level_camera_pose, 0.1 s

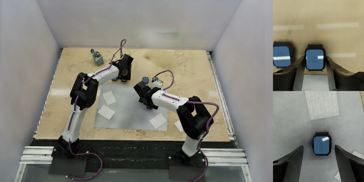R 100 923 461, 23 82 53, 90 2 -43, 66. L -67 943 654, 3 83 56, 100 1 -7, 41. Camera 966, 2 86 50, 100 -2 0
R525731365523582553590502457066 L483736414503583556600501493041

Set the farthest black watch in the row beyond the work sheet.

R526731365524582552590501457066 L484736414504583556600500492036
